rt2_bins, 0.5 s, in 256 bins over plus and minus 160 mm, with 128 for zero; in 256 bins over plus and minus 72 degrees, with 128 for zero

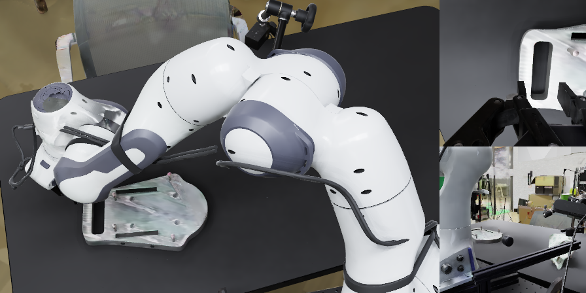R 442 475 101, 1 1 -100, -12 -99 -1, 42. Camera -267 341 1251, 56 -13 -82, -21 -98 0

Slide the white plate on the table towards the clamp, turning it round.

0 129 140 118 128 128 128 135
